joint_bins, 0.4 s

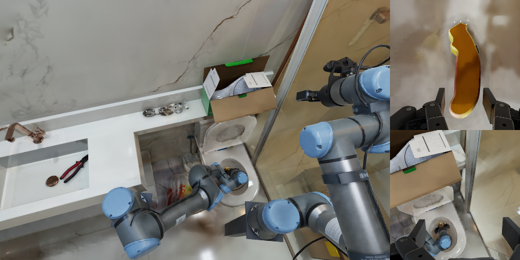R joints -73 -54 -111 -76 81 15, 375 -376 447, 50 -2 -86, -2 -100 1, 87. L joints -140 -214 -25 -23 117 112, 431 -239 -607, 43 18 -88, -33 94 4, 47. Camera -113 24 1046, 48 2 -88, 8 -100 2

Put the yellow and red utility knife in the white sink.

128 128 128 128 128 128 253 128 125 134 126 128 128 137
